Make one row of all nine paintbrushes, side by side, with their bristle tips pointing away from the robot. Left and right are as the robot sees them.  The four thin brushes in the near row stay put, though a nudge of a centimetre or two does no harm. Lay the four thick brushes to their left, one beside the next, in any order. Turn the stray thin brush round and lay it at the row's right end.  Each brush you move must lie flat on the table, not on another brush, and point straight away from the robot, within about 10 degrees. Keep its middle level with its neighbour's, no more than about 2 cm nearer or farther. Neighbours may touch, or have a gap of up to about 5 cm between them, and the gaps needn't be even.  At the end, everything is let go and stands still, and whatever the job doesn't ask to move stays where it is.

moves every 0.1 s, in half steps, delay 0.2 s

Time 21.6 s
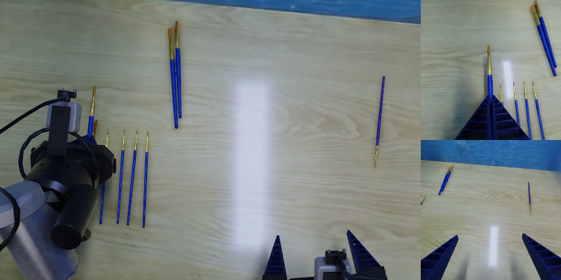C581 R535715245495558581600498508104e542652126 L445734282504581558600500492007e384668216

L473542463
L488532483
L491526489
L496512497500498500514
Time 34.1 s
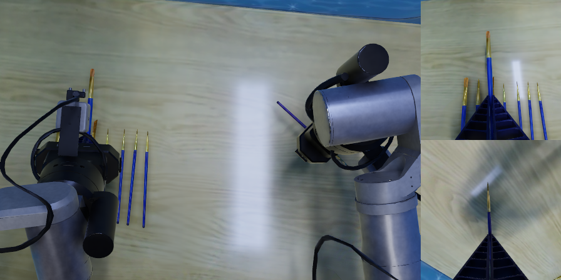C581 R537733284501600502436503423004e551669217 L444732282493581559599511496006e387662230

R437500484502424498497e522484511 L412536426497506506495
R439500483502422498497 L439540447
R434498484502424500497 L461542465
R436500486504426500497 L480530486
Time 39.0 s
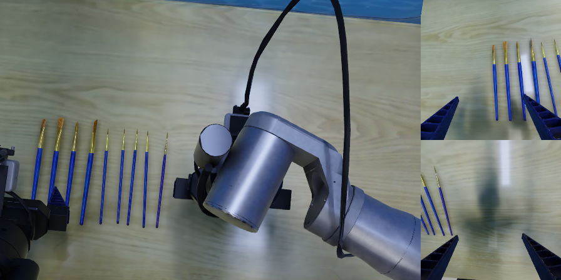C581 R502728258491600501599509491103e562654228 L421728264492581559598516492103e366652213

hold
hold
hold
hold
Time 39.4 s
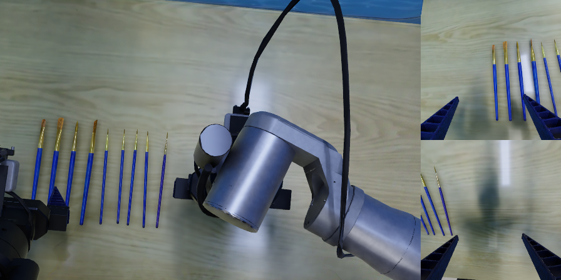C581 R502728258491600501599509491103e562654228 L421728264492581559598516492103e366652213

done
